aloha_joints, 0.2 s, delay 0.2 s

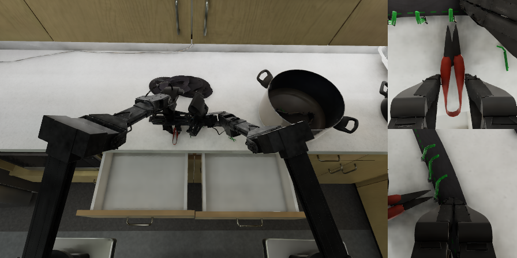R joints 21 69 -23 -88 -38 55, 537 42 17, 31 77 -56, 92 -39 -1, 0. L joints -24 56 -19 -9 50 -12, 470 68 30, -2 -13 -99, -8 -99 13, 24. Camera 97 -4 766, 46 -1 -89, 1 -100 1
[-0.418, 0.974, -0.335, -0.150, 0.871, -0.201, 0.32, 0.371, 1.199, -0.405, -1.539, -0.666, 0.968, 0.00]

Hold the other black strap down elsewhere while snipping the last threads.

[-0.416, 1.001, -0.387, -0.139, 0.897, -0.207, 0.32, 0.371, 1.203, -0.404, -1.568, -0.662, 0.991, 0.00]
